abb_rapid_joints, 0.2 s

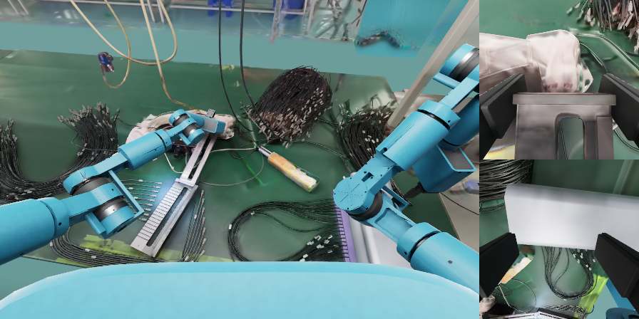R joints 154 -106 -54 -97 120 -134 -144, 389 -433 255, 3 0 -100, -100 1 -3, 72. L joints -133 -103 139 -41 -4 38 -29, 783 102 91, 65 -28 -70, -39 -92 0, 67. Torso joints 264. Base. Head 0 52. Camera 63 2 762, 62 0 -78, -1 -100 0
T_ROB_R: MoveAbsJ [153.6,-106.5,-54.4,-97.3,120.3,-133.8,-144.5], vmax, fine, tool0;
T_ROB_R: g_MoveTo 72.0;
T_ROB_L: MoveAbsJ [-133.3,-102.5,138.8,-40.8,-4.4,38.4,-29.0], vmax, fine, tool0;
T_ROB_L: g_MoveTo 66.7;
Set_torso [264.0];
Set_base [0.0,0.0,0.0];
Set_head [0.0,51.8];

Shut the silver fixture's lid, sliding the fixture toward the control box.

T_ROB_L: g_MoveTo 55.0;
